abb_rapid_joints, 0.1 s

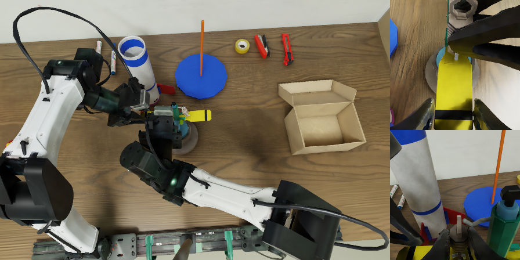R joints 62 97 58 10 61 29, 329 44 219, 97 -3 -25, -5 -100 -6, 14. L joints -6 108 93 -75 46 88, 341 98 186, -8 -70 -71, -100 6 5, 29. Camera 54 -25 835, 34 -2 -94, -7 -100 0
T_ROB_R: MoveAbsJ [62.3,96.5,57.7,10.1,60.9,28.9], vmax, fine, tool0;
T_ROB_R: g_MoveTo 13.9;
T_ROB_L: MoveAbsJ [-6.4,108.2,92.6,-74.9,46.0,87.5], vmax, fine, tool0;
T_ROB_L: g_MoveTo 29.2;

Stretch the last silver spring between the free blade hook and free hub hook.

T_ROB_R: MoveAbsJ [62.2,96.5,57.9,10.7,61.1,28.5], vmax, fine, tool0;
T_ROB_R: g_MoveTo 0.0;
T_ROB_L: g_MoveTo 18.6;
